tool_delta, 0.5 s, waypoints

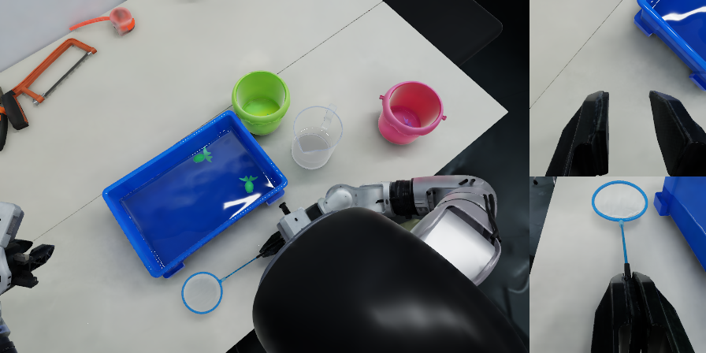R 3 682 78, -80 36 -48, -52 -1 85, 4. L -337 537 67, 4 89 45, 98 5 -18, 31. Camera 726, 0 95 31, 100 0 0

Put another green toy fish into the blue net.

R482491511503502499496 L500500500500500500501
